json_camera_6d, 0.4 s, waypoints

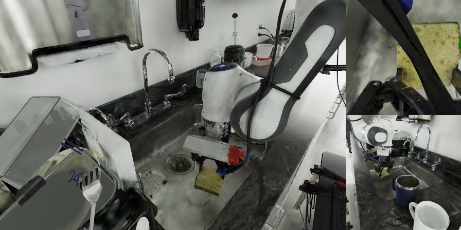R 126 188 606, 2 88 48, -89 -20 41, 69. Camera 441, -4 -84 -53
{"arm": {"position": [0.126, 0.188, 0.606], "rotation": [-0.452, 0.435, -0.778, -0.892, -0.199, 0.407], "gripper": 0.069}}

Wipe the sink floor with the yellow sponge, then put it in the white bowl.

{"arm": {"position": [0.089, 0.256, 0.632], "rotation": [-0.423, 0.467, -0.777, -0.905, -0.175, 0.387], "gripper": 0.029}}
